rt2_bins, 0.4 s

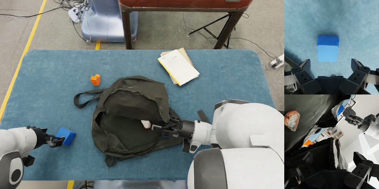R 398 -68 141, 25 97 -8, -65 23 72, 85. L 347 368 110, 29 -12 -95, 38 93 0, 85. Camera 216 -19 861, 39 1 -92, 1 -100 -1

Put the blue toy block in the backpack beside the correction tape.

0 128 128 128 128 128 128 0 125 130 125 127 126 123 0
